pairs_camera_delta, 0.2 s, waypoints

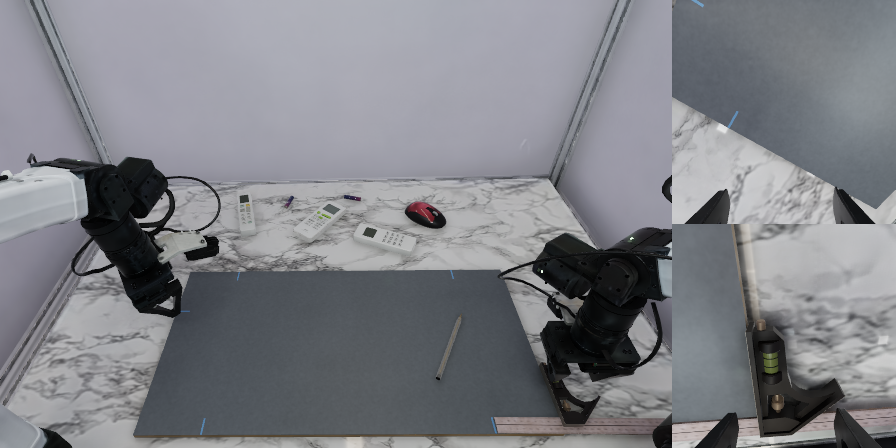R 358 226 644, 7 76 65, 100 -3 -7, 58. L -273 118 690, 16 69 71, 54 54 -64, 61. Camera 656, -1 -76 -65

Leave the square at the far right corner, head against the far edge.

R: position x=-7 y=+0 z=+4 rotation rx=-0.2 ry=-2.7 rz=+1.7 grip=+1 | L: position x=+0 y=+0 z=+0 grip=+1
